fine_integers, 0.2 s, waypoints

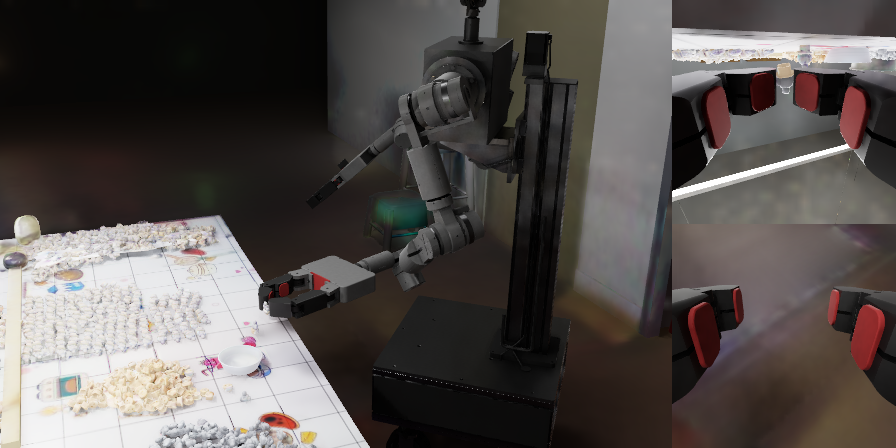R 701 -420 -40, 74 -3 -68, 1 -100 5, 106. L 407 643 44, 48 87 -3, -87 49 6, 3. Base. Head 52 37. Camera -339 2123 855, 33 -88 -34, -93 -36 0
70066,-41960,-4010,28391,395,12467,10600,40662,64279,4447,-8029,14634,8654,272,0,0,0,9001,6473

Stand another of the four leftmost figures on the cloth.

70046,-41941,-3987,28397,404,12435,10600,40791,64231,3783,-7870,14480,8673,0,0,0,0,8982,6480
